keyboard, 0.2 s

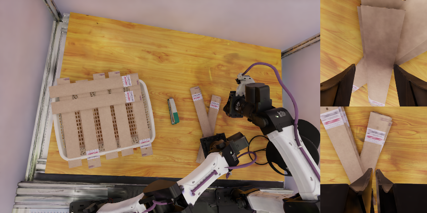R 426 707 99, 0 92 39, 100 -1 3, 4. L 392 797 -31, 31 95 2, -92 31 -25, 56. Camera 827, 19 97 14, 98 -19 0

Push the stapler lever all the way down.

R> r1 L> w1
